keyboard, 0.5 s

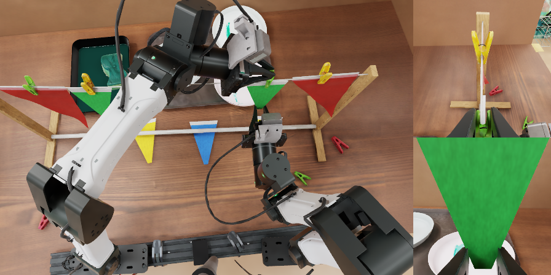R 135 671 297, -3 1 100, 100 -6 3, 21. L 121 506 306, 94 34 3, 5 -3 -100, 12. Camera 853, 0 95 32, 100 0 0

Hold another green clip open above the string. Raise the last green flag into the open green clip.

R> x10 L> d1 f1 x12
